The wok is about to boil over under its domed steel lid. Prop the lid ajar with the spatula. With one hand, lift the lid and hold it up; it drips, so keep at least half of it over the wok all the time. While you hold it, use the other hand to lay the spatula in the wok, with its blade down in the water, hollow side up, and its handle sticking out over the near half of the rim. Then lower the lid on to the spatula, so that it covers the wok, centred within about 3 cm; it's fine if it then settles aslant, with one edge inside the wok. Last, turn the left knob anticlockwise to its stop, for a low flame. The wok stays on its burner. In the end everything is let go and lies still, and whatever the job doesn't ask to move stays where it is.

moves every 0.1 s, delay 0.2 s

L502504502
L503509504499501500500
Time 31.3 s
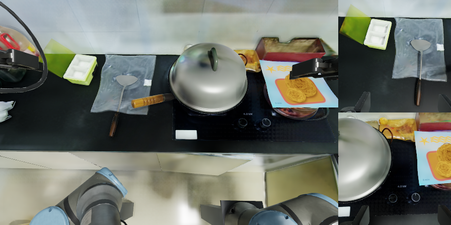C564 R587591319503589546600499495088 L406588325501588548600500498087

L508521508497502500495
L511530512495503500495
L518545518494503501490
L521553522493504501494
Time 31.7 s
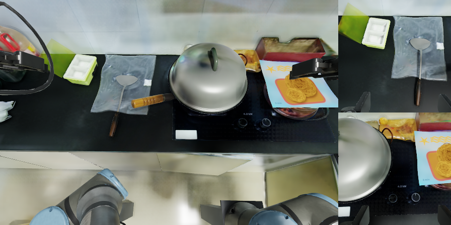C564 R587591319503589546600499495088 L407593326502589546600500496085

L524560524492504501489
L523561524491505501493
L524563524491505501488
L524563524492505501494
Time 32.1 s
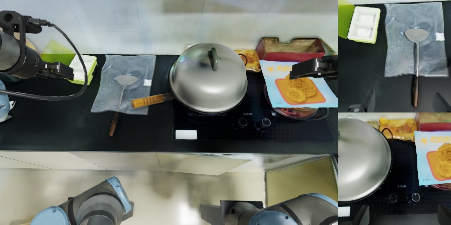C564 R587591319503589546600499495088 L415612334503593538600500491074

L523563523494504500487
L523564522495503500493
L521565520496502500487
L521565520497501500494
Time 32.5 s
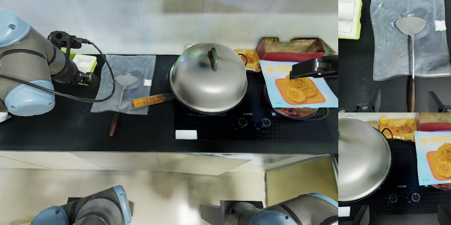C564 R587591319503589546600499495088 L423634343504596529599500486061

L519565518498501500488
L519563516499500500494
L516554513499500500491
L513545511
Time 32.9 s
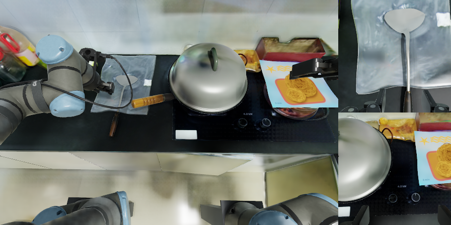C564 R587591319503589546600499495088 L431658350504596526599500484048

L508530507500500500495
L506521504
L503509501
L502504501
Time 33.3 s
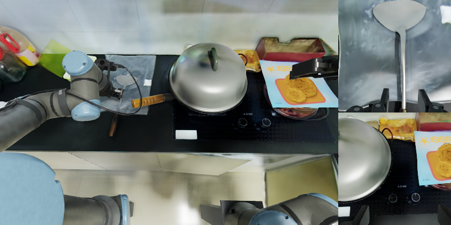C564 R587591319503589546600499495088 L435672354504597526599500484041

L500501500
hold
L500506501
L501512502
L502524504500500500490
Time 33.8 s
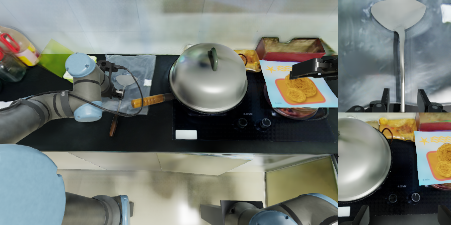C564 R587591319503589546600499495088 L435674354504597526599500484040

L503533505500500500490
L502533505499500500489
L502527504
L501518503
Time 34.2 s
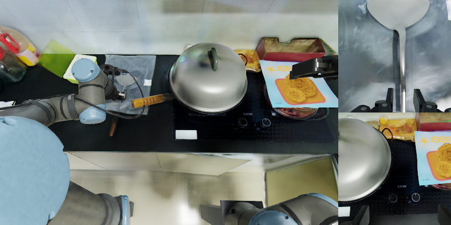C564 R587591319503589546600499495088 L436683356504596526599500484030

L501515504
L500508502500500500472
L500504501500500500472
L500500500500500500475
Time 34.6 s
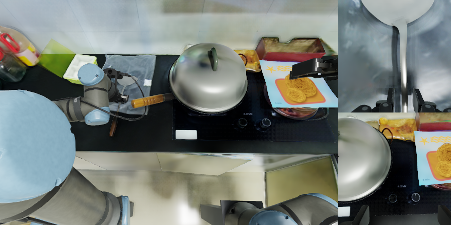C564 R587591319503589546600499495088 L436689357504597525599500484027

L500500500500500500491
L500500500500500500492
L500500500500500500492
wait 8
L500495500
L500490500
L500474500
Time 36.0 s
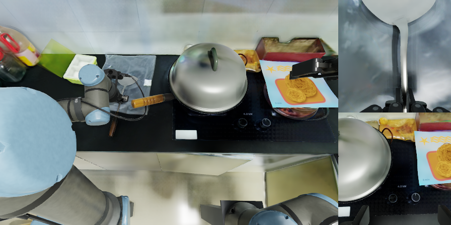C564 R587591319503589546600499495088 L436690357504597525599500484009

L500463501
R495501499501498500500 L500450500501498500492
R490501499501495501500 L499448499500497500492
R477503497503488502500 L498442493499489499492
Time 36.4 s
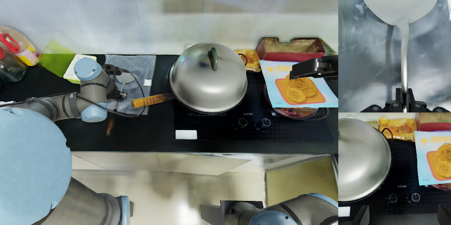C564 R587591319503589546600499495088 L436681357504597525599500484008

R467503496503483503500 L496440489498484499492
R455505493505478504492 L495435482496473498492
R451505493505476504492 L494432478495468497492
R448506492506474504489 L498434475495465497492
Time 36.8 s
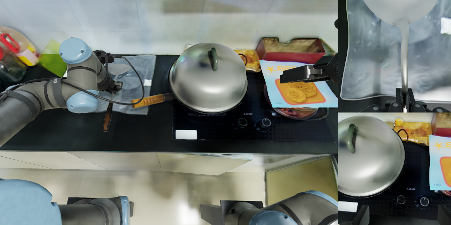C564 R578592318494587549599501511088 L435660354502597523600498499008

R448506492506474504500 L503439473495466497492
R448506492506474505493 L515449472495468497492
R448506491506474505500 L524455471495468497492
R448506491505474504492 L538467469496470497492
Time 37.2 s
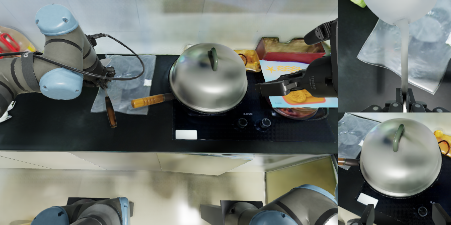C564 R562594315476583550593504538077 L435640346497598517593496536008

R448506491506474504500 L546474468496471498492
R448506492506474504492 L557483466496473498492
R448507492506474505500 L561486467496473498492
R448507491505474504492 L563488467496474497492
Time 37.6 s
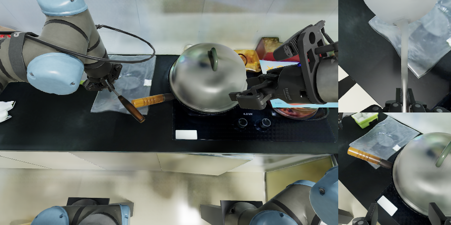C564 R543596312456578544575505566069 L446627335496599510572496569008

R448507491505474504500 L562489467497475497492
R452505492505476504493 L553491472497479498492
R457505493505478504500 L545493476497482499492
R470504494503484503500 L529494485498488499492
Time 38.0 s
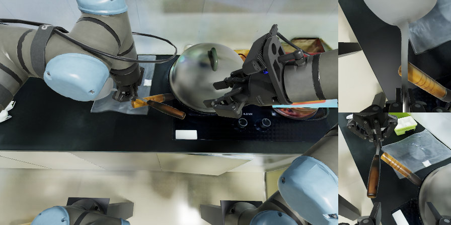C564 R522599309437571531546503589060 L471622321497600503543499590008

R479503496502489501500 L520496489499492499492
R491501498501496500500 L508498496500497499492
R496500500 L504499498
hold
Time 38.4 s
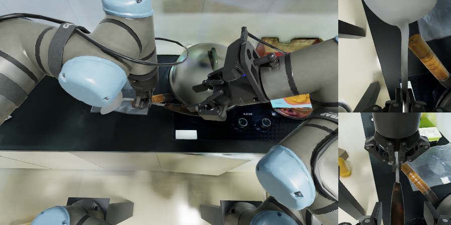C564 R512600307430569521529500596058 L481620315498600500529501596008

hold
hold
R497505500
R495509500502500500500
R488521501506500500492
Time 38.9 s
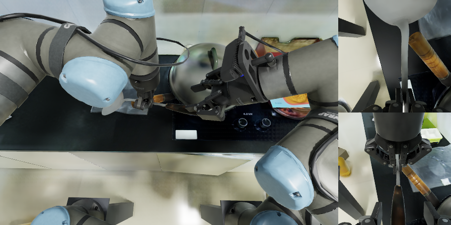C564 R511600307430568521528500596058 L482620315498600500528500596008

R483529501509501500492
R481532502508501500489
R483528503506501500500
R487524504503500500500
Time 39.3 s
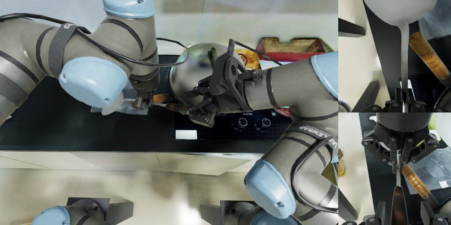C564 R507608308430567526529493596050 L482620315498600500528500596008

R488523504
R491517504
R492514504
R496507502500500500460
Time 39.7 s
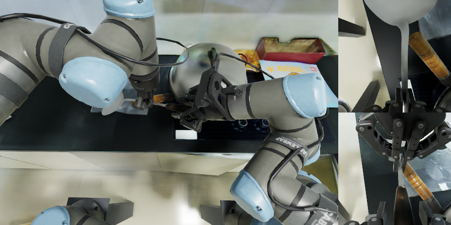C564 R502616309430565529529489595046 L482620315498600500528500596008

R498504501500500500460
R500500500500500500460
R500500500500500500472
R500500500500500500476
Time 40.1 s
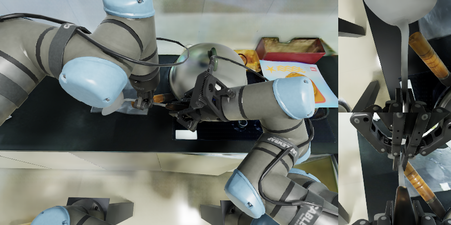C564 R500619310430566529529489595027 L482620315498600500528500596008

R499500500500500500476
R500500500500500500476
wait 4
L500500500500500500537
L500499500500500500537
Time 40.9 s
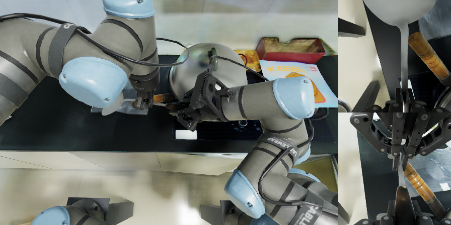C564 R500619310430565529529489595024 L482620315498600500528500596008

L500499500500500500536
R500500500500500500479 L500500500500500500523
R500500500500500500479 L500500501500500500511
R500500500500500500479
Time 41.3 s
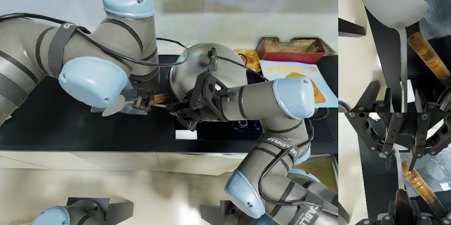C564 R500619310430566529529489595022 L482620315498600500528501596040

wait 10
L500497500
L500494500
L500487500
L501483500
R504498501501502500490 L501475500
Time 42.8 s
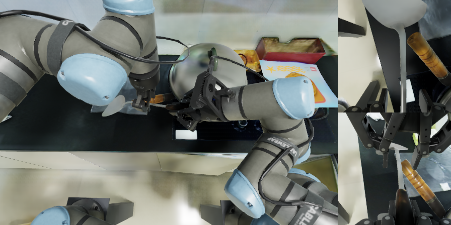C564 R500619310430566529529489595022 L482619315498600500528501596045

R509496501 L502471500501500501500
R523490502502506501490 L505472501503503503500
R533486503502508501490 L508476503505506505500
R548478505503512502490 L513485506509512508500
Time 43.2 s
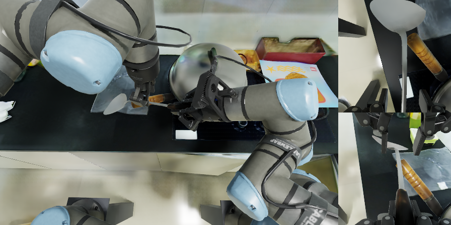C564 R503618310431565531531488594022 L482610315498600501529500596045

R556475506503514502490 L517490508512516510500
R565471507504516503490 L521496510515520512500
R566470507505516503490 L521497510515520512500
R567469507505516503490 L521498510516520513500
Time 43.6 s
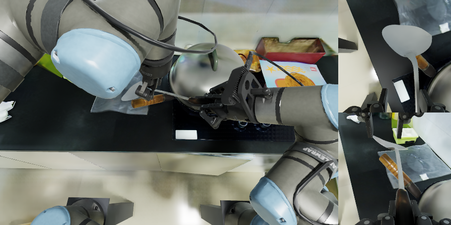C564 R520611312435562543545486588022 L487604318489598514543492590045

R566469506504516503490 L521497510516519513500
R566473505504515503490 L522497510516520513500
R567476504504514502490 L523497510515520512500
R568483502504512502490 L524498511515519512500
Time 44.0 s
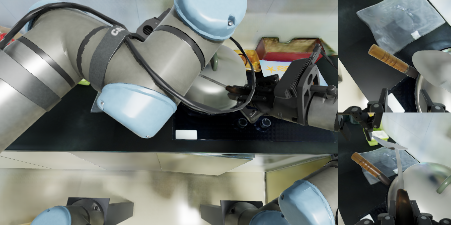C564 R544600314443557559562483576022 L495602322480591537566484574045

R569488501503511501490 L525499513514518512500
R570497500502508501490 L528501515514517511500
R570501498502506501490 L529501517513517511500
R571506497501505501490 L533503519512515510500
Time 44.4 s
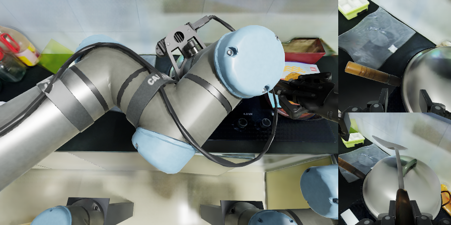C564 R569595315452553570573481565022 L504601326479578558583484553045

R572507496501505501490 L534504521511515510500
R572508496501504501490 L538506523511514509506
R572508496501504501490 L539507525511513509506
R568512495500503500490 L541508526510512508507
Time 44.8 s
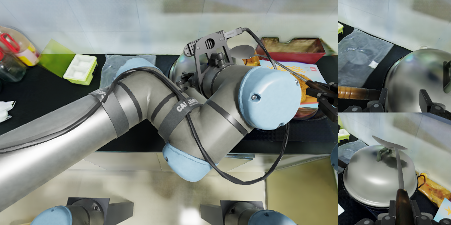C564 R595597313456552573578481560022 L516602334483566573594488533045

R566516494499503498490 L541507527509511507500
R553530490496499493490 L537507524508510506500
R543541487493496489490 L533506521507509506500
R528545486491494488490 L525505516505507505500
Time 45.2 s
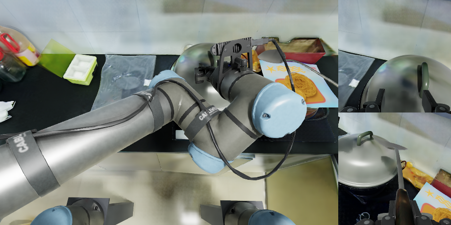C564 R617601312459552575580481557022 L528604342488556582598494519052

R522542487491494489490 L521504514504506504500
R512529491493496492490 L514503509503504502500
R508520494495497494490 L510502505502503502500
R503507498498499497490 L505500501
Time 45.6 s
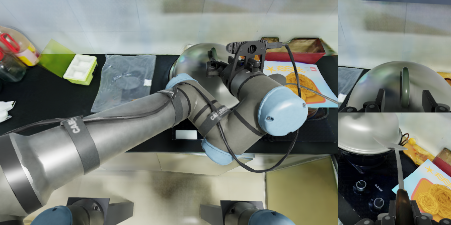C564 R630617306463565566573476564022 L539606349493548587600499508052

R501504499 L502500500
hold
hold
hold
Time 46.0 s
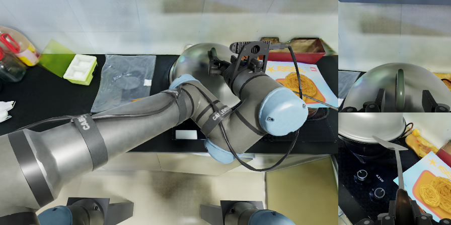C564 R632620305465569563571475566022 L541607350494547588600500507052

hold
L500503504
L500506508
L499515519
L498520526
L497525532500500499494
L497524532500500499494
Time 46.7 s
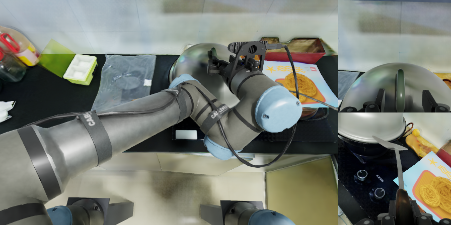C564 R632620305465569563571475566022 L541610354494547588600501506052

L497521528500500500494
L498516523
L499511517
L499508514
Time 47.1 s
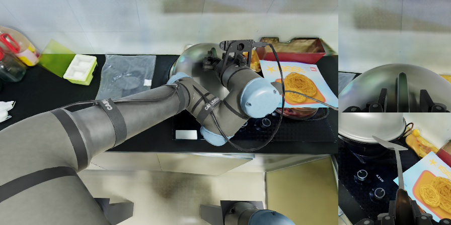C564 R632620305465569563571475566022 L540618365494547588600500506046

L500505508500500500460
L500502504500500500460
L500500501500500500460
L500500501500500500473
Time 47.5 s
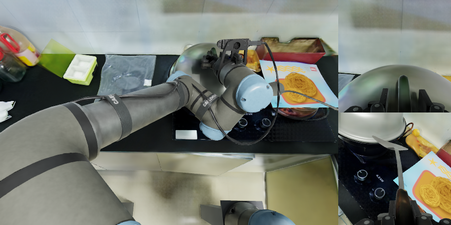C564 R632620305465569563571475566022 L539621369494547588600500506035

L500500501500500500483
L500500501500500500483
L500500500500500500483
hold
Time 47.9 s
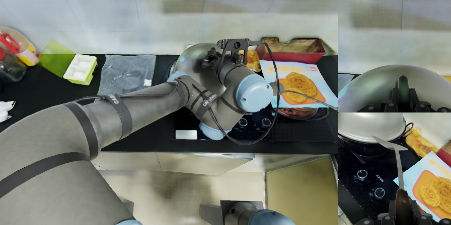C564 R632620305465569563571475566022 L539621369494547588600501506017

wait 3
L500494500
L500489500
L499477500
L498468500
L492462501
L486463502
L477464503
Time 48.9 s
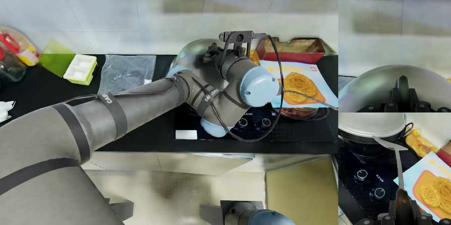C564 R632620305465569563571475566022 L539616369494548588600501506017

L472466503
L476475502
L484483501
L494492500
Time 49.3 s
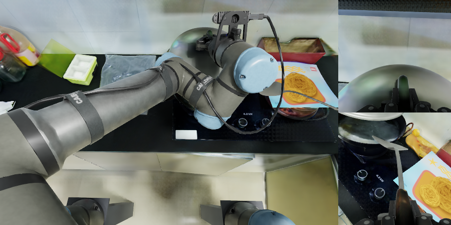C564 R632620305465569563571475566022 L531602370494547588600501507017

L496495500
L499498499
L499498499
L500498499
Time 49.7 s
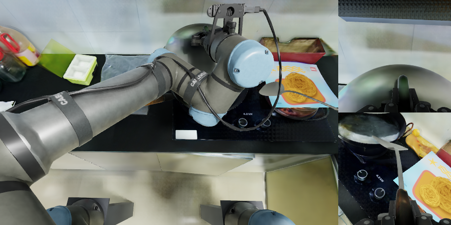C564 R632620305465569563571475566022 L528599371494547588600501507017

L500498499
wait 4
R496502504500499500490
R492504508501497500490
R481510519501493500490
R474514526502490500490
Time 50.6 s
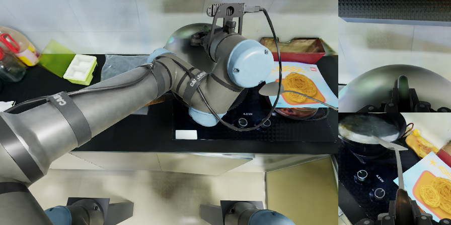C564 R631620305465569563571475566022 L528599371494547588600501506017

R462521539502486499490
R456524545503483499490
R453527548503482499490
R456526545503483500490
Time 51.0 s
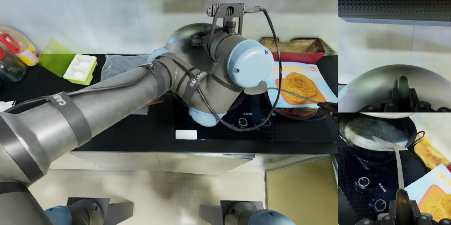C564 R621626316457568560560473575022 L528599371494547588600500506017

R460527542503484500490
R461527541503485500490
R463526540504485500490
R463525540504486501490
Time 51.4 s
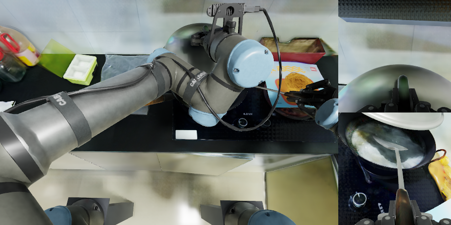C564 R605636333445566551543469585022 L528599371494547588600500506017

R467524531503490500490
R470523523502494499490
R479520511
R486518507
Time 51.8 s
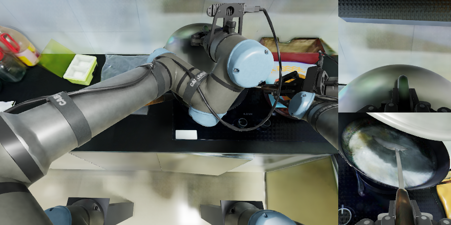C564 R592645346438564545529465589022 L528599371494547588600500506017

R494514503
R497513502500500499490
R499508500500500499529
R499504500500500499529
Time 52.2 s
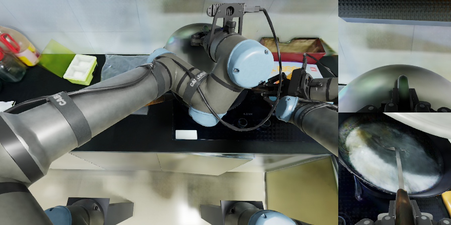C564 R587651348438564545528464589022 L528599371494547588600500506017

R500501500499500500529
R500501500500500500519
R501500500500500500506
hold
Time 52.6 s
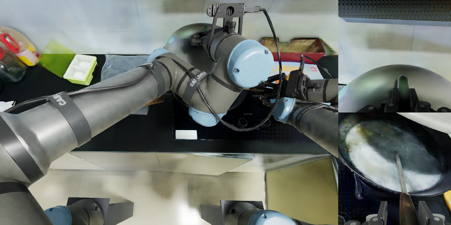C564 R587652348438565545527464589048 L528599371494547588600500506017

hold
hold
hold
hold
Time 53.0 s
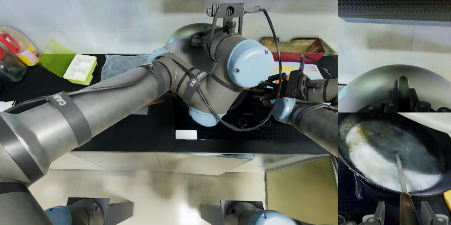C564 R587652348438565545527464589051 L528599371494547588600500506017

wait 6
R503496498499500498500
R506491496499500497500
R514478490499500492500
R520468486499500489500
R526458481498499485500 L504504499
R528456479498498484500 L507507499
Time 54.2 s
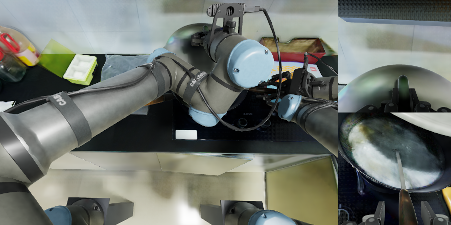C564 R590648346442569544525464590051 L528599371494547588600500506017

R520469468499494484500 L518518498
R511484459501490486500 L525525498
R500502443501483486500 L528531497500500499490
R496509434502479486500 L523531498500500498490
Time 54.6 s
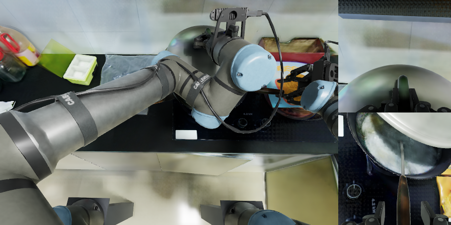C564 R598635337454580540514462592051 L532603370494547588600501506017

R491522440502476484500 L514530499499500496490
R489530454502475483500 L506530500498500496490
R484546480502473482500 L501524500498500497490
R482555497502471482500 L500520501
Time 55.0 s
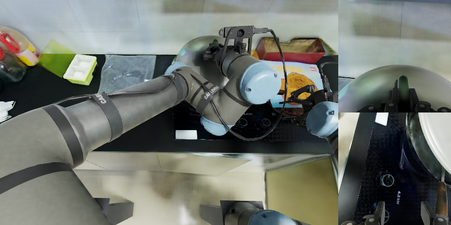C564 R597639316461587530483460590051 L539613369496548588600497506017

R481561514502473483500 L500514501
R483559518502476484500 L500514501
R485550521501484489500 L499509501500500500533
R487543521501489493500 L499506501500500500533
